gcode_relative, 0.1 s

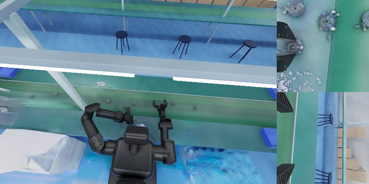R 587 -228 153, 95 14 -27, 15 -99 1, 108. L 318 82 26, 1 0 -100, 10 -100 0, 29. Camera -81 -11 1339, 53 2 -85, 8 -100 3

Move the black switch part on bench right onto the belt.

T2 G91 G1 X0.0 Y0.0 Z0.0 A0.0 B0.0 C0.0 S55.1
